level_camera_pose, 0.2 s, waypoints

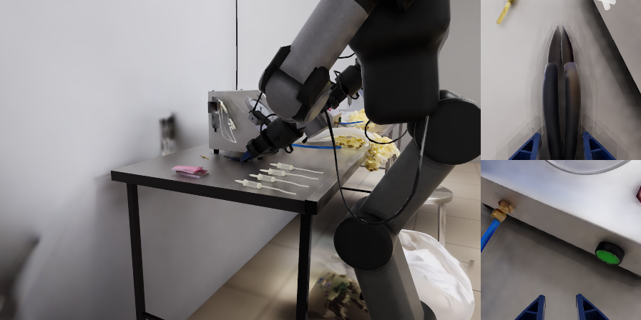R 246 141 1291, -74 67 1, 1 0 100, 20. L 19 254 1137, -59 58 56, 69 0 72, 26. Camera 265, 0 22 98, 100 0 0
R561535573426567501501500600020 L505563534441558556569500572026

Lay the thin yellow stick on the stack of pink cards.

L507558532441559556569500572026
